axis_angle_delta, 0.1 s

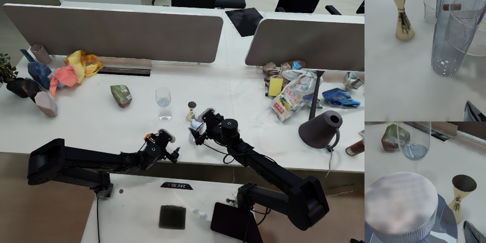R 284 -77 174, 62 70 -35, 75 -66 2, 86. L 211 34 106, 74 -50 -46, -57 -82 -2, 87. Camera -161 -26 897, 53 2 -85, 7 -100 2

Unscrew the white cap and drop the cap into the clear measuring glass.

right position: -0.6 -0.2 -1.9; rotation: -0.54 0.84 0.10 4.2; gripper: 8.8
left position: 0.7 -5.1 1.3; rotation: -0.40 -0.40 -0.82 10.1; gripper: 8.8
